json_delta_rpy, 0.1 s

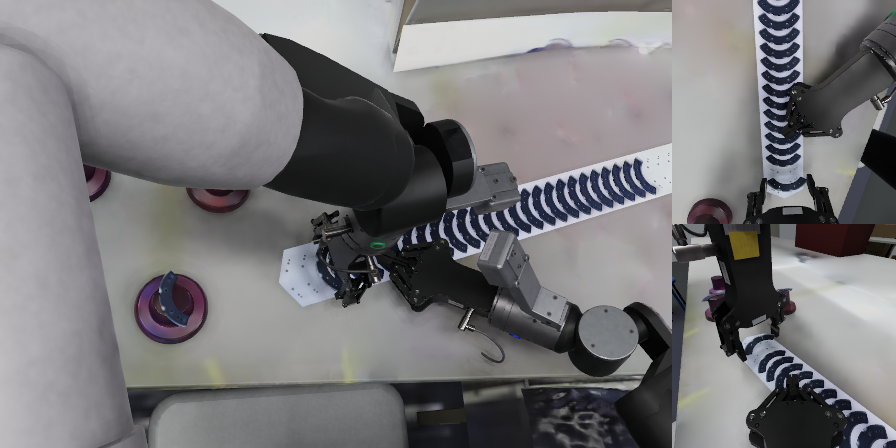R 328 -52 11, 48 77 -42, 85 -53 1, 0. L 314 20 40, -1 1 -100, -97 -26 0, 61. Camera 142 192 706, 30 -25 -92, -8 -97 24

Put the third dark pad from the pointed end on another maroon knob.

{"left": {"position": {"x": 0.4, "y": 0.2, "z": 3.5}, "rotation": {"roll": -0.1, "pitch": -0.1, "yaw": 0.0}, "grip": 0.77}}
